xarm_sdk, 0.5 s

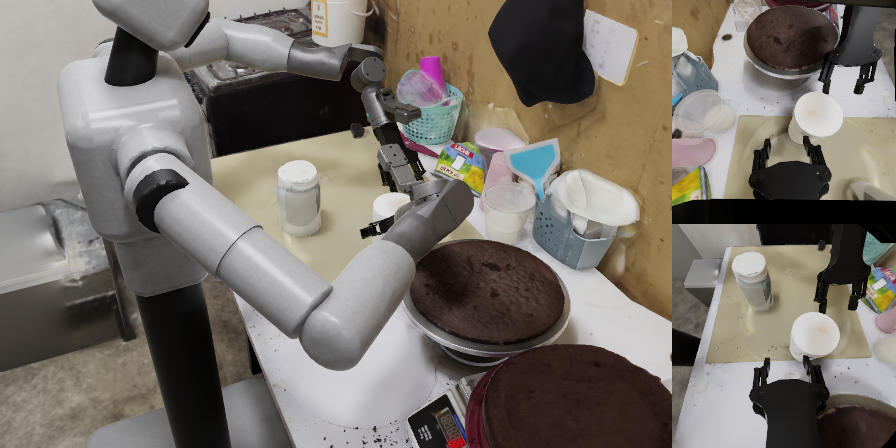R 409 -81 144, 0 71 -70, 100 1 1, 61. L 525 34 144, 7 -70 -71, -100 -9 0, 60. Camera -55 -967 930, 30 73 -61, 92 -38 0
right.set_servo_cartesian([408.7, -80.6, 143.8, 179.2, -45.5, 91.0])
right.set_gripper_position(717)
left.set_servo_cartesian([524.5, 34.3, 144.2, -179.7, -45.0, -84.9])
left.set_gripper_position(702)

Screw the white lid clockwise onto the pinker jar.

right.set_servo_cartesian([451.9, -91.5, 146.2, 179.7, -45.3, 90.6])
right.set_gripper_position(712)
left.set_servo_cartesian([478.8, 42.2, 149.3, -179.3, -44.9, -84.9])
left.set_gripper_position(694)
